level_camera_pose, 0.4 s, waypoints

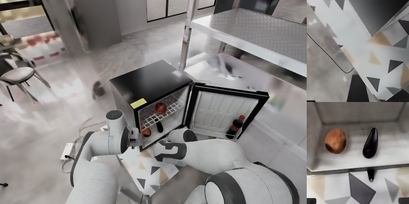R 89 852 511, -26 83 49, 87 -2 49, 78. L -165 768 403, 1 100 -1, 100 -1 7, 78. Camera 1082, -1 71 70, 100 1 0
R522713378474583549587498549078 L459692351501600499600499507078

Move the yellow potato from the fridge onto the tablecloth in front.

R518723389456571556569487571078
